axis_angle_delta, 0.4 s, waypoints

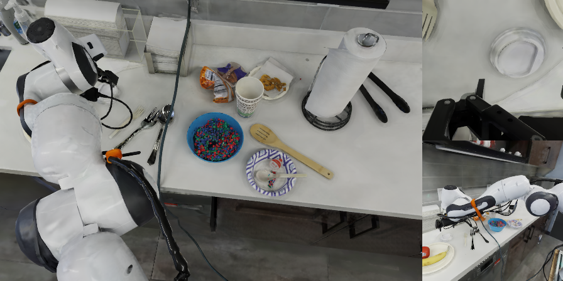R 790 307 85, 31 -4 -95, 21 98 3, 88. Camera 162 -67 915, 45 1 -89, 2 -100 0

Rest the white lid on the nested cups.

position: 1.7 0.7 -7.4; rotation: -0.68 -0.64 0.36 2.7; gripper: 8.8
